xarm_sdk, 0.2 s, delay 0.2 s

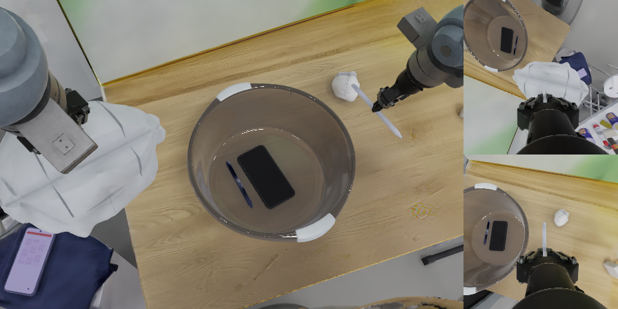R 429 -404 197, 20 6 -98, 18 -98 -2, 11. L 469 182 410, 32 3 -95, -39 92 -10, 11. Camera 119 63 948, 39 -16 -91, -37 -93 0
right.set_servo_cartesian([429.3, -403.6, 197.3, -178.7, -11.9, 10.3])
right.set_gripper_position(90)
left.set_servo_cartesian([469.3, 181.8, 410.4, -173.7, 17.9, -155.2])
left.set_gripper_position(91)

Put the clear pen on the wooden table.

right.set_servo_cartesian([430.6, -460.1, 196.5, -179.3, -12.2, 10.2])
right.set_gripper_position(0)
left.set_servo_cartesian([469.1, 181.9, 410.2, -173.8, 17.8, -155.2])
left.set_gripper_position(0)
